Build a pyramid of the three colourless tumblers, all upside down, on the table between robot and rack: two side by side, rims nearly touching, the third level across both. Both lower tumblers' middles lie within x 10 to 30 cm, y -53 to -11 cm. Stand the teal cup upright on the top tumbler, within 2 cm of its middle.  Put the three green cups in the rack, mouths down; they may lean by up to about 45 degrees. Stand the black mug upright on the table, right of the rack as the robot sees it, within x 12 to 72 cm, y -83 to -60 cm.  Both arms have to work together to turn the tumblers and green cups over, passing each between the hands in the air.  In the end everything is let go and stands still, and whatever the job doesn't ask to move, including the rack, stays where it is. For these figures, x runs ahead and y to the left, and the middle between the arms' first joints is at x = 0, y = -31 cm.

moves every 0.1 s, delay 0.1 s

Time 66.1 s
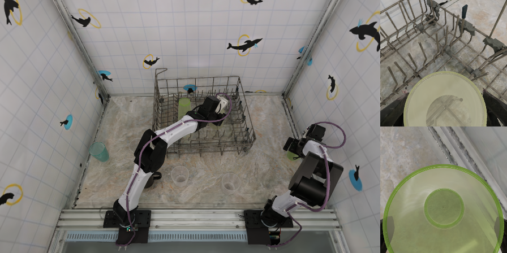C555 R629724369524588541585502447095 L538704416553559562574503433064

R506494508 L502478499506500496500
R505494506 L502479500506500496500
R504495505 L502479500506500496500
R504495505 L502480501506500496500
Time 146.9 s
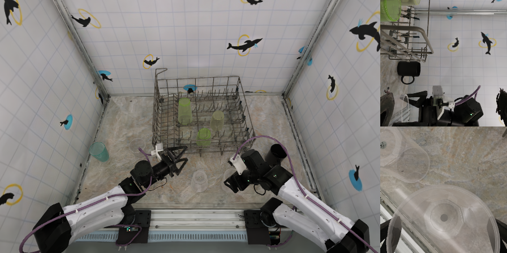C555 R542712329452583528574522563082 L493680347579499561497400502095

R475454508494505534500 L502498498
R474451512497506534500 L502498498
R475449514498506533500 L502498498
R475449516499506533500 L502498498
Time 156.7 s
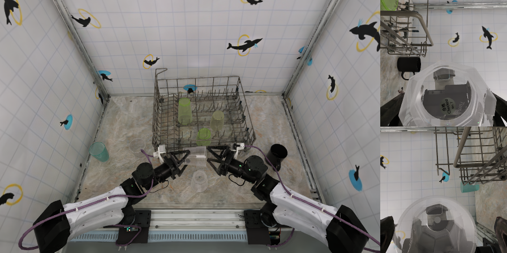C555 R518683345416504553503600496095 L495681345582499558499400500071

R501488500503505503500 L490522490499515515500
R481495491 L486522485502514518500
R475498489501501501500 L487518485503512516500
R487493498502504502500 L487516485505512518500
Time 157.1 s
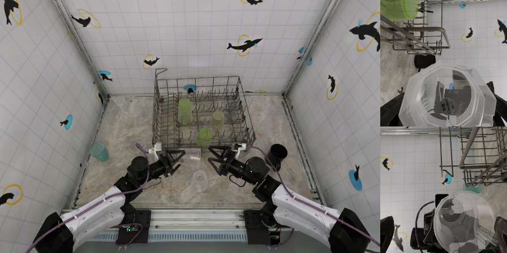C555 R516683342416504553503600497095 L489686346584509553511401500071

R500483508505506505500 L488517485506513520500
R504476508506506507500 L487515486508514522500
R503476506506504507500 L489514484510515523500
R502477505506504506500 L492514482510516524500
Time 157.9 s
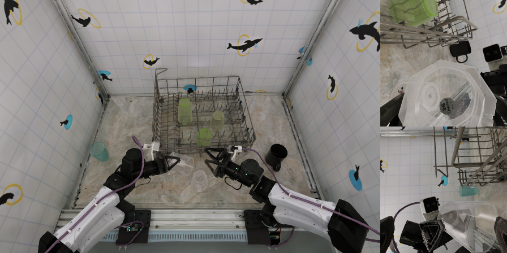C555 R514684343418504557503600497095 L483691343584532543546415473071

R500490501502500502500 L494517485509517525500
R500493500 L492520486509516525500
R500496500 L490520487509515526500
R500500500 L488522487510514527500
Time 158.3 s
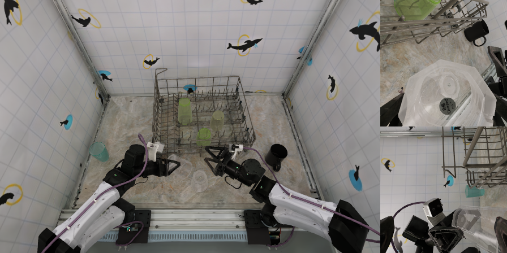C555 R514680343418500557500600500095 L482695341581546537559432457071

R500503500 L488522487510515527500
R500504500 L488522488510515527500
R500504500 L488523489510514527500
R499503500 L491523489510514527500
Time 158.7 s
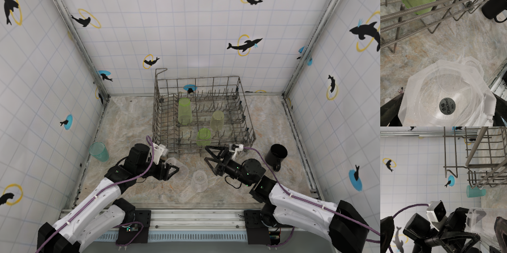C555 R514680343418500557500600500095 L480700340572560534566453441071

R499503500 L494522489510514526500
R499503500 L497522491508514524500
R500503500 L498521492507512522500
R500503500 L498518493505510519500
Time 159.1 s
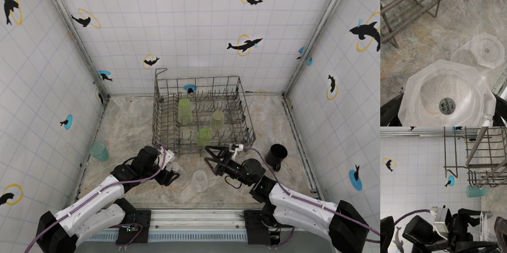C555 R514680343418500557500600500095 L481707337563572531564476427071

R500503500 L499514494504507515500
R499503500 L498511495502505511500
R499502500 L498509496501504509500
L499508496500503508500
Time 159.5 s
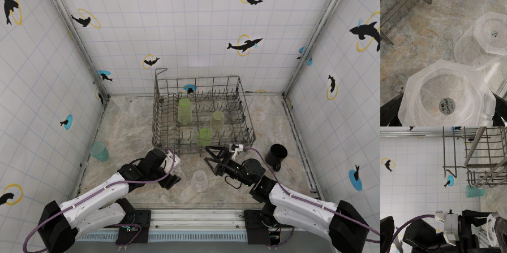C555 R514680343418500557500600500095 L482712336556577530560487421071

L501509495500504507500
L501508495500504506500
L501504496500503505500
L500503497500502504500
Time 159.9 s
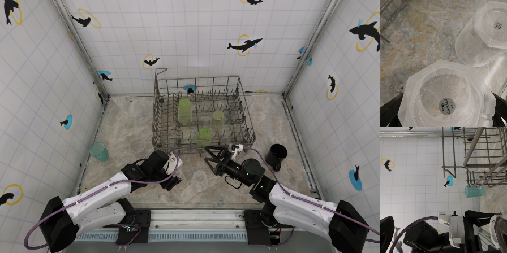C555 R514681343418501557501600499095 L483715335553580529558490419071

L499502497500501503500
L499501497
L499501497
L498501496
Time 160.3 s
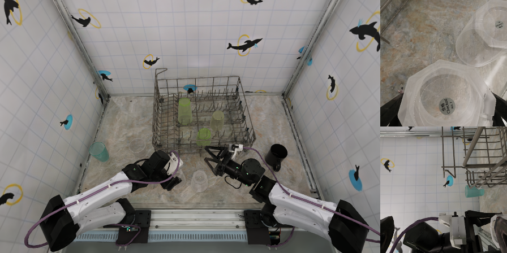C555 R514681343418501557501600499095 L483715335552580529558492419071

L498501497
L498501497
L498501497
L498501497
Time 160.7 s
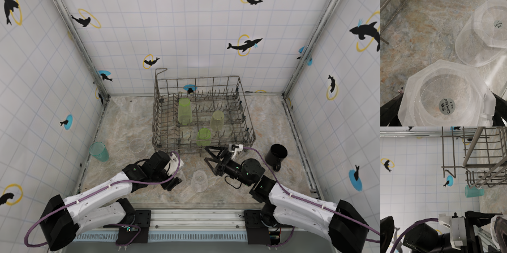C555 R514681343418501557501600499095 L483715335552580529558492419071

L497501498
L498501499
L498501499
hold
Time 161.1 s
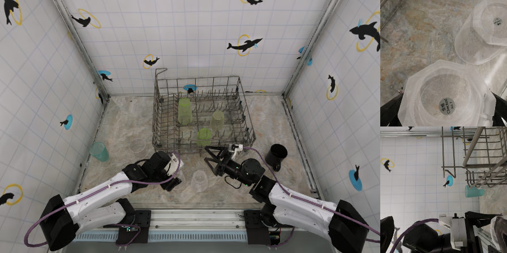C555 R514681343418501557501600499095 L483715334551581529558492419071

hold
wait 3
L509504501502500498500
L517507502503500497500
L517507503503499497500
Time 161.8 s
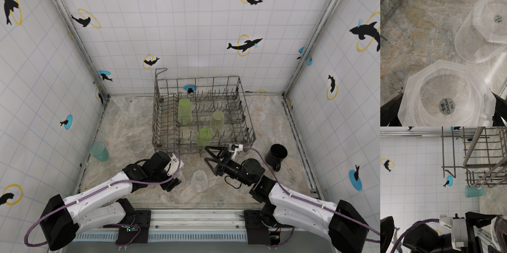C555 R514681343418501557501600499095 L484716334550582528557493418071

L513511503502498496500
L508514503502497496500
L506517501501497497500
L504518500
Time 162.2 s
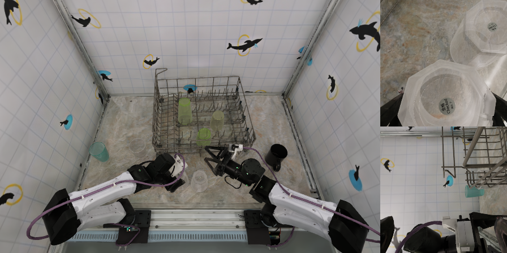C555 R514681343418501557501600499095 L487718334552581529556494417071

L504515501500497498500
L504514501500497498500
L503512500
L503512500
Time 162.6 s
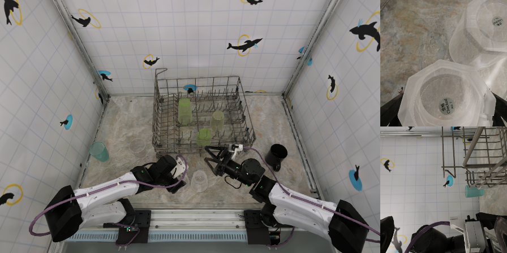C555 R514681343418501557501600499095 L488721334551581529556493418071

L502512500
L503512500
L503513499
L502511499
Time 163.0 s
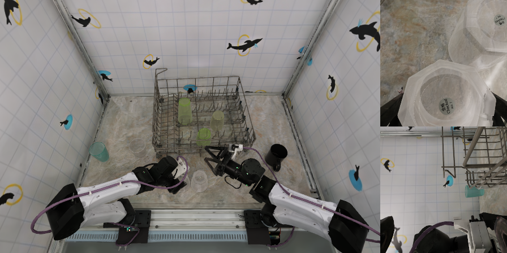C555 R514681343418501557501600499095 L489723334551581529556493418071

L501509499
L500508500
L500507500
L499508500
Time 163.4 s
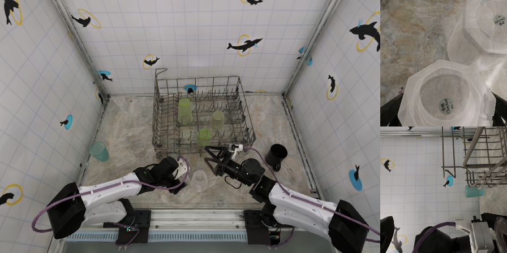C555 R514681343418501557501600499095 L489723334552581529556493418071

L499508499
L499506499
L500503500
L499503499
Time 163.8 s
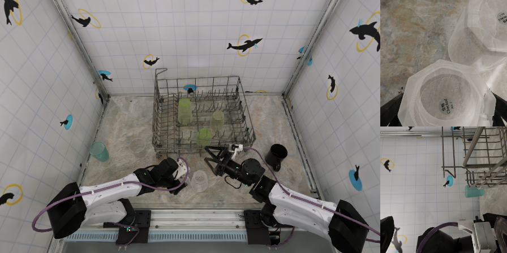C555 R514681343418501557501600499095 L489724334552580530557493418071

L499503499
L498503498
L498503498
L498503498
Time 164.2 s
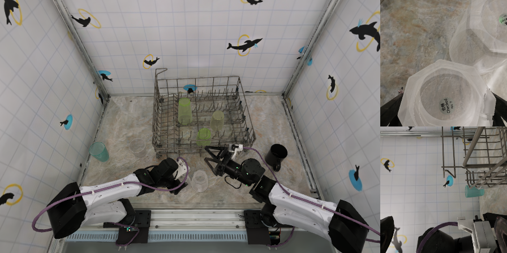C555 R514681343418501557501600499095 L490724334553579531558493419071

L498503498
L498503498
L498503498
L498503498
L498503498
L498503498
L498503498
L498503498
L498502498499501502525
L498502498499501502525
L499501499499501501514
L500498500
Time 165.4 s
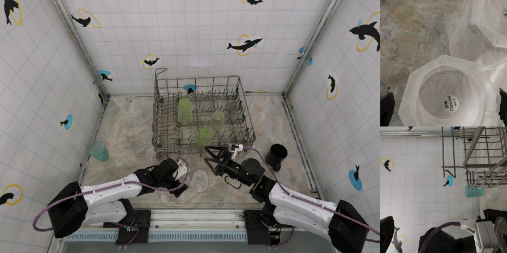C555 R514681343418501557501600499095 L489726334552580530558493419095

L500498500
L500498500
L489493491497501504500
L477489483495501508500
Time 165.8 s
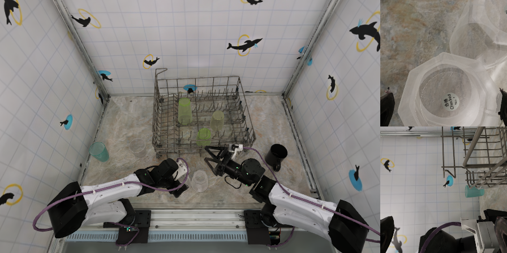C555 R514681343418501557501600499095 L488726333550581529558493419095

L478486484495501507500
L482471487497501503500
L485461487498501500500
L480460500500497497500
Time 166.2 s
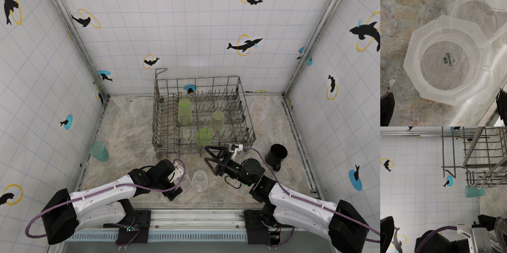C555 R514681343418501557501600499095 L482723329545586525558493419095

L475464514501492496500
L472475521500489497500
L472481522500490498500
L473481523501491498500
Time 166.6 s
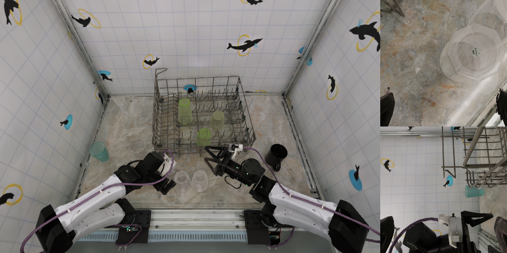C555 R514681343418501557501600499095 L474714334544584531568491427095

L472480526503491498500
L480481520504495498500
L479482519503495499500
L476484520502494499500
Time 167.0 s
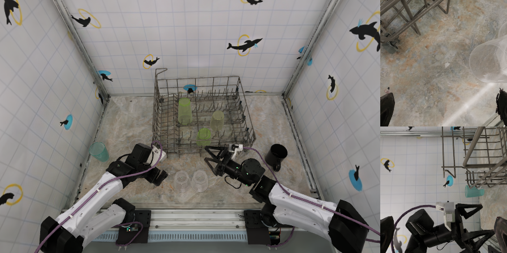C555 R514681343418501557501600499095 L464712341539585536577492437095

L469484525502491499500
L478486519502494499500
L479488519502495500500
L477489522502494500500
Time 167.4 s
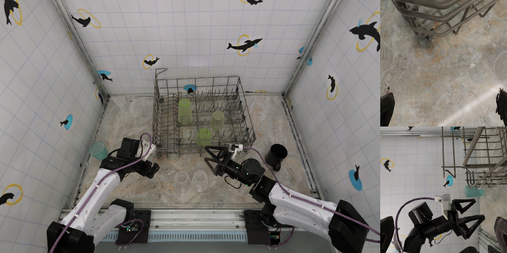C555 R514681343418501557501600499095 L453710348533585541585492447095

L470489528502491500500
L476489523503494500500
L478486525504495500500
L478483526504495500500
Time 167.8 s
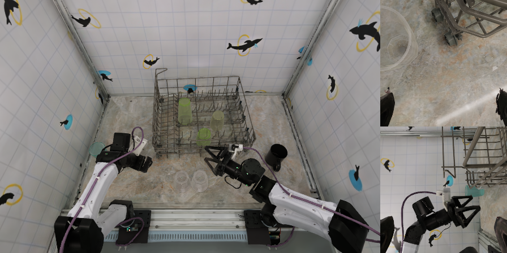C555 R514681343418501557501600499095 L444710354527587542590493458095

L477482529504494500500
L480483526504495500500
L485485521504497500500
L488488519504497500500
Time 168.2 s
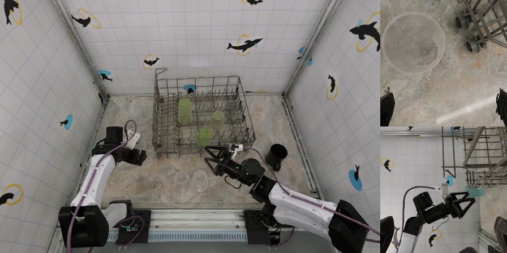C555 R514681343418501557501600499095 L436709360522588543594493465095

L490490518504498500500
L492492517504498500500
L492491518505498500500
L492490519506497500500
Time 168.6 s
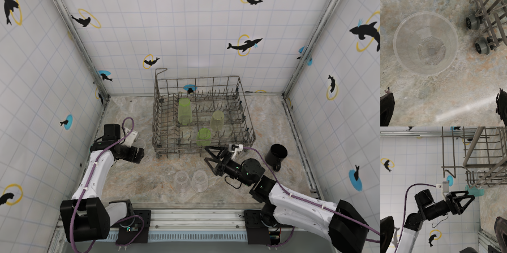C555 R514681343418501557501600499095 L433710362521589541595493469095

L491488520506497501500
L491488521507497501500
L491488520507497501500
L492488518507497501500
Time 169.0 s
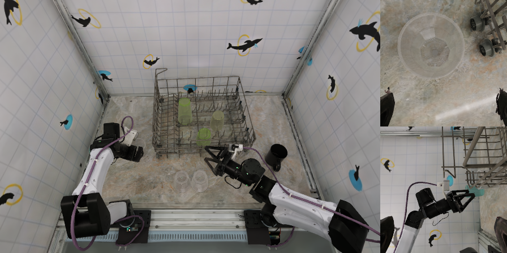C555 R514681343418501557501600499095 L432710364520589541595492470095

L493488516506498501500
L494487515506498501500
L494487515506498501500
L495487514506498501500
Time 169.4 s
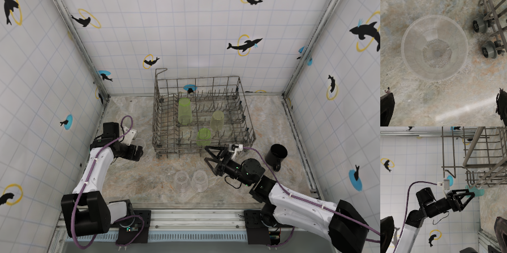C555 R514681343418501557501600499095 L432710365520589541595492471095

L495488513506498501500
L495490511505498501500
L497494508504499501500
L498497504
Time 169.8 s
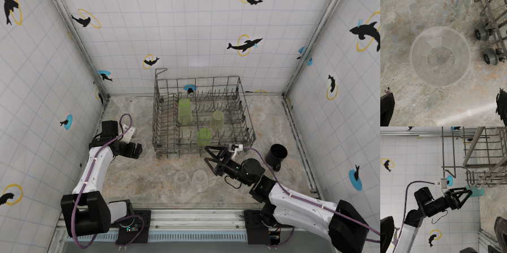C555 R514681343418501557501600499095 L431708367519587545596494471095

L499499502
hold
hold
hold
